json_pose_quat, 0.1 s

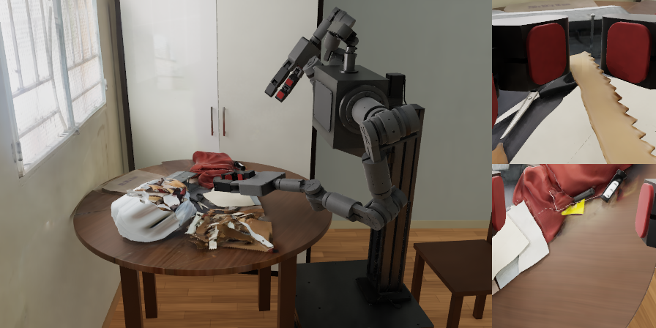R 190 -503 382, 58 0 -81, -52 -77 -37, 106. L 480 -155 104, 74 -65 -17, -67 -74 -6, 3. Camera 561 1777 880, -10 -93 -34, -99 10 0
{"right": {"position": [0.190, -0.503, 0.382], "rotation": [0.106, -0.896, 0.322, -0.287], "gripper": 0.106}, "left": {"position": [0.480, -0.155, 0.104], "rotation": [0.209, 0.707, -0.294, 0.608], "gripper": 0.003}}

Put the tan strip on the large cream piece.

{"left": {"position": [0.480, -0.165, 0.101], "rotation": [0.214, 0.705, -0.299, 0.606], "gripper": 0.001}}
